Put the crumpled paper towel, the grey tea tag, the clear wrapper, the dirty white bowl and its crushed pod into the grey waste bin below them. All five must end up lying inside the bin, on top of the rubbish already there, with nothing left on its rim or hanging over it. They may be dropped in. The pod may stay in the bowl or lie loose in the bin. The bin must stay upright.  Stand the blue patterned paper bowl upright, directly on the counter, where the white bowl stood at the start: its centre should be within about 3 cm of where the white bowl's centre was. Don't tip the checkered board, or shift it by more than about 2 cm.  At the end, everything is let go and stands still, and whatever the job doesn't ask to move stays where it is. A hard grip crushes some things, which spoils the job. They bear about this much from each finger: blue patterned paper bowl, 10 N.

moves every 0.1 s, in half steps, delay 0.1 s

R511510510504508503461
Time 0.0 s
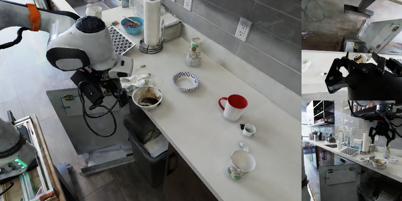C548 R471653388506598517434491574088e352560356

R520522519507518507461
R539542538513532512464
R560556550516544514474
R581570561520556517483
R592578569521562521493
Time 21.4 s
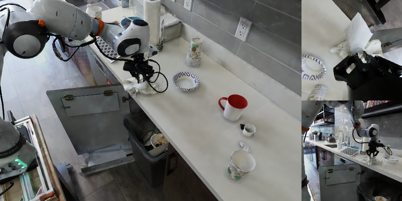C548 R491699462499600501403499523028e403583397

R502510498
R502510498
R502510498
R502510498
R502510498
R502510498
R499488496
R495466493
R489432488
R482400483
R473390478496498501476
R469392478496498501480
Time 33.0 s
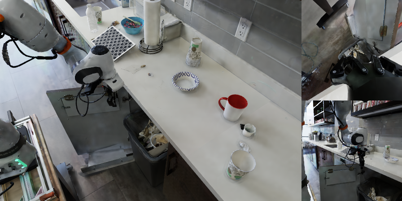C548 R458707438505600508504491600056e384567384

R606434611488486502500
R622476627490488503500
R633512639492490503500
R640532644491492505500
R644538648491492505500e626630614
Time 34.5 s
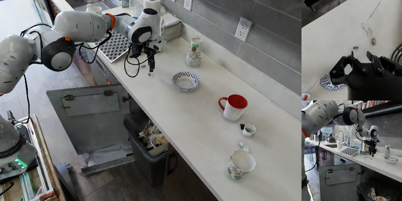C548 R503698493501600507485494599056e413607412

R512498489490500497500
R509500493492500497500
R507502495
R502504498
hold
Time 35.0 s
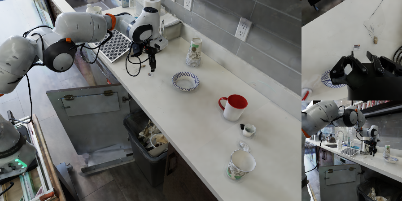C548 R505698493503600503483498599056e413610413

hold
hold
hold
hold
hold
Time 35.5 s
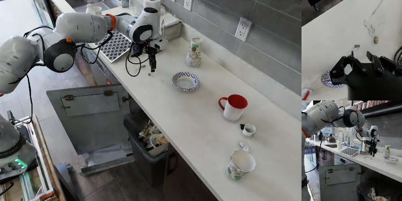C548 R505698493503600502484498599056e413611413

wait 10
R496504497
R495508495500496502500
R493512495
R493516493498492502500
R493520493498490502500
R493520493500490502500
R493522495500490502500
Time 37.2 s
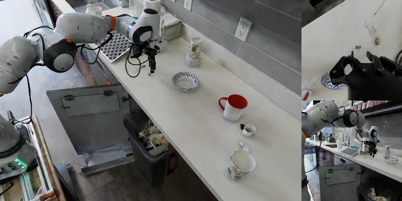C548 R504700492502600501483499599056e413611413

R494522497500490502500
R496520497500490502500
R498522500500492502500
R498524500502494502500
R498526500502494502500
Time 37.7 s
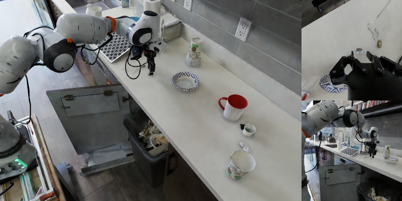C548 R503703490501600500481500598056e413611413

R498528500502494502500
R500528502502494502500
R502528502
R502530502
R502530502502494502500
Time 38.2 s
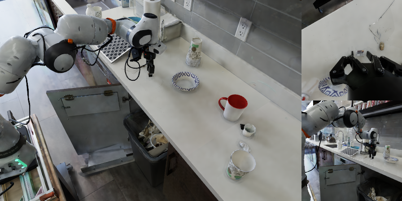C548 R501705489499600499481501598056e413611413

R504528503
R505530505
R503530504502496500500
R505528505
R505524505
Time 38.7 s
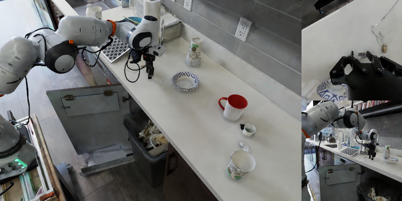C548 R500709489498600497480502598056e414612414

R500500500500500500500
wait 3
R503500504502498498500
R509498509504496497500
R511498510507496495500
R511500512506496497500
R509504509504496497500
R505504507504496499500
R505504507504496499500
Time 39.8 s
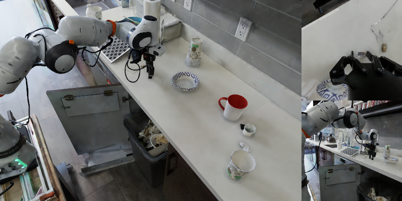C548 R501708489499600498480502598056e414612414

R505504507504496499500
R505504507
R505504505
R505504505
R504506503
R504504501
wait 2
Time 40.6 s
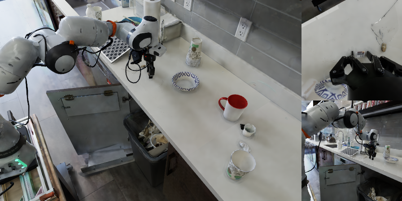C548 R502709490500600500478500598056e414612413

hold
R500502502500500500480
R500502502500500500480
R500502500500500500483
R500504498500502500493
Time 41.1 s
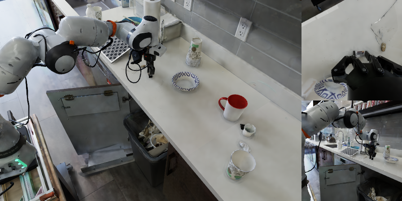C548 R502708490500600500478500598043e414612413

R498506498
R498506498
R498496498
R498486498
R498462498
R498436498
R498438498
R497444496
R493460495
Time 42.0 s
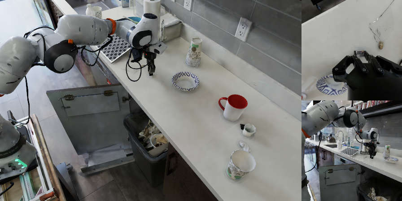C548 R503705491501600501478499598036e414611413

R491474495
R491480495
R491482495
R492482497
R494484499
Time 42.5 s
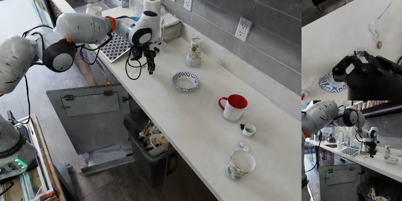C548 R502702490501600501478500598036e413609412

R496490501
R498496502
hold
R499504504
R499504504
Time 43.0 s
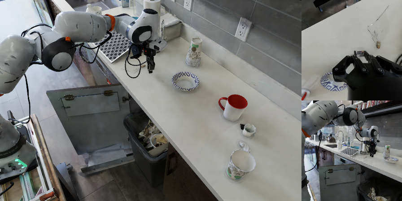C548 R502700490500600500479500598036e413608412

R499504504
R499504504
R499504504
R499504504
R500504502
R500504502
R502504500
R502504500
hold
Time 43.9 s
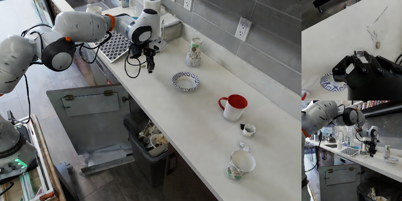C548 R501700490500600500479500598036e413608412

hold
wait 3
R489498480
R473496460
R446494422500504498500
R420488386
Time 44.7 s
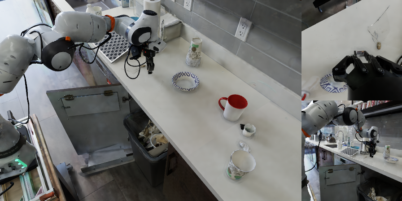C548 R501701489500600500479500598036e412606411

R393480352500508500500
R372474329498508502500
R352478313497510504500
R331496300495508505500
R323522297496508503500
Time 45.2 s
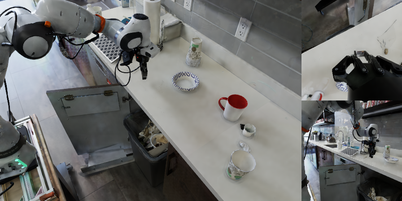C548 R494697473502600502484498599036e405588402

R323540299497508504500
R344574324500508498500
R375596350503508492500
R415624394506506487500
R445648428508506485500
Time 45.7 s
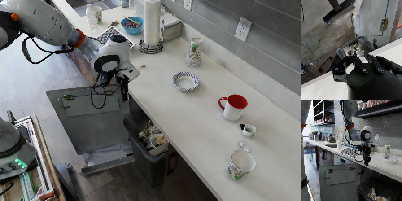C548 R469709440501600500492500600036e391572389

R473662458508506483500
R495676477508506483500
R521682497511504479500
R539684513511504477500
R566676535516504470500
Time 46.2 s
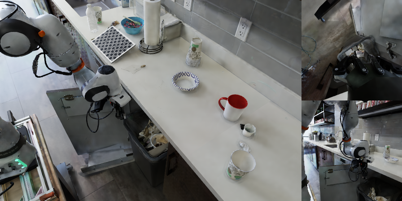C548 R465734432510599505497495600036e400580394

R590666554521502466500
R617644576525502461500
R634628587530500458500
R639604591530500458500
R637588591530500458500
